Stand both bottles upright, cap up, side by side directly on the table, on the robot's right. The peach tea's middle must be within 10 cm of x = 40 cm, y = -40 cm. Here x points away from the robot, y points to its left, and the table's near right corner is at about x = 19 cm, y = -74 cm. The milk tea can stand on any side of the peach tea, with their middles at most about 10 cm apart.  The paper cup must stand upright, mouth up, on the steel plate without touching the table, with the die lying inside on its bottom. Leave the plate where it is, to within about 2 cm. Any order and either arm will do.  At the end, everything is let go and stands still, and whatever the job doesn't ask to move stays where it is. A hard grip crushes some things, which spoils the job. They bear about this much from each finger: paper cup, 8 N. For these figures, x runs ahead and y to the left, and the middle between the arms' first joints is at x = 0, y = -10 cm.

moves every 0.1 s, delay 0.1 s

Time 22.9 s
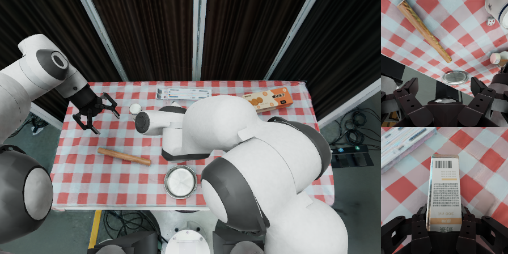C567 R497721349540585534566499424042e531585269 L427677327544579457570500571080e427570253

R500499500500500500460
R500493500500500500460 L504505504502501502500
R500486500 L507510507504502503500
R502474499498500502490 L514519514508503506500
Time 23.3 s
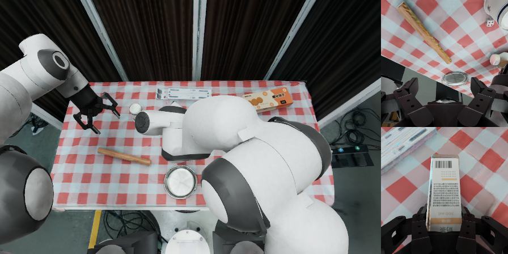C567 R497720349540585534566500425041e532584268 L427678328542580458571500570080e427570253

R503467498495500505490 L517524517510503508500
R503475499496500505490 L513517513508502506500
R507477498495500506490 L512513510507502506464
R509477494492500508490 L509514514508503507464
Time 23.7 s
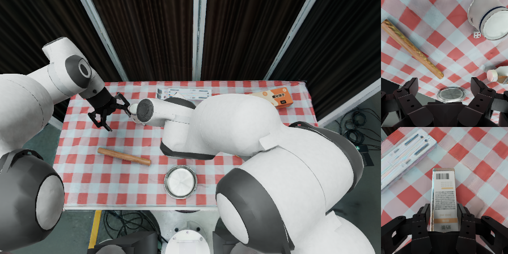C567 R498709349535589531566500425036e537577262 L433686334532588466575498567078e431570253

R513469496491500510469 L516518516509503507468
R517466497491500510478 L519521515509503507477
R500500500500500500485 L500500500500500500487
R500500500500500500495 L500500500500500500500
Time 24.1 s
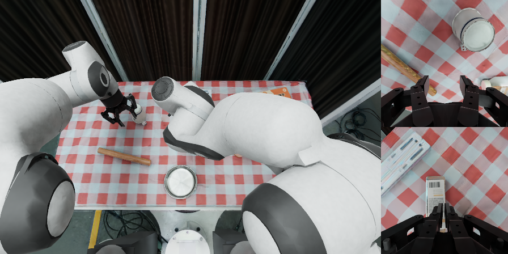C567 R504698348525594522565500424003e543570256 L439693339523594474578498563046e435570254

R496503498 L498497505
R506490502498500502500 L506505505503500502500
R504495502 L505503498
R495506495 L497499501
